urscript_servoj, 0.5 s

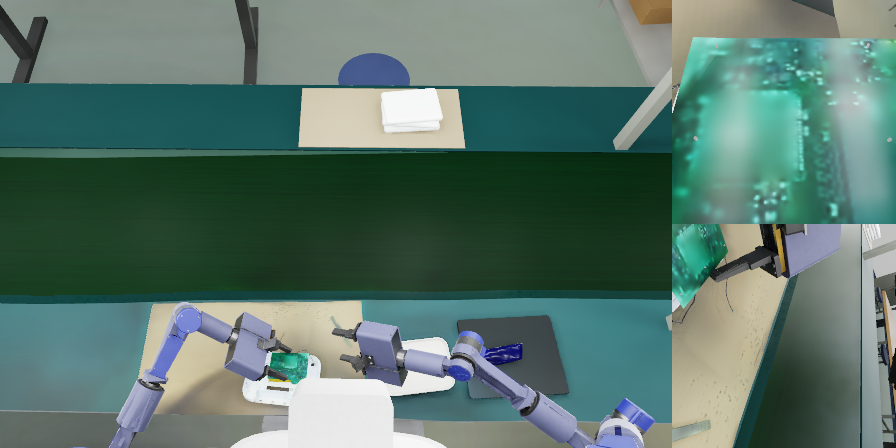R joints -65 61 40 -119 51 40 -88, 325 3 191, 27 87 -41, 52 22 82, 76. L joints 62 84 -66 -93 -68 94 45, 303 148 89, -27 -78 -56, -91 2 41, 75. Camera 44 -2 1351, 46 2 -89, 2 -100 -1
servoj([-1.1405, 1.0720, 0.6933, -2.0796, 0.8835, 0.7003, -1.5277]) # right
rq_move(20) # right
servoj([1.0784, 1.4615, -1.1550, -1.6146, -1.1916, 1.6376, 0.7767]) # left
rq_move(21) # left

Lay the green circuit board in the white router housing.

servoj([-1.1082, 1.0907, 0.7224, -2.0997, 0.8812, 0.8176, -1.4327]) # right
rq_move(0) # right
servoj([1.0943, 1.4473, -1.1341, -1.6515, -1.1540, 1.6223, 0.8283]) # left
rq_move(148) # left
